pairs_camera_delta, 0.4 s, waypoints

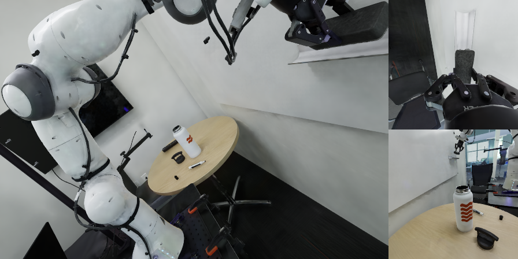R 271 -190 349, 87 34 36, 40 -91 -11, 48. Camera 598, -55 -75 -37

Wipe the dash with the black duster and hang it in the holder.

position x=-2 y=-2 z=+8 rotation rx=-0.2 ry=-3.3 rz=-0.8 grip=-41
